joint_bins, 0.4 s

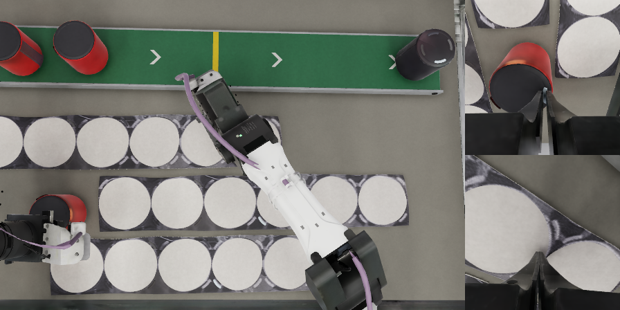R joints 33 136 112 -46 1 2, 430 -27 18, 29 18 -94, 51 -86 -1, 0. L joints 5 81 64 -73 20 94, 232 301 119, 0 -35 -94, -100 -2 0, 5. Camera 303 -12 878, 10 -3 -99, 1 -100 3

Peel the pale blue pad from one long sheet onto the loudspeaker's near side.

128 128 128 128 128 128 0 128 128 128 128 128 128 0
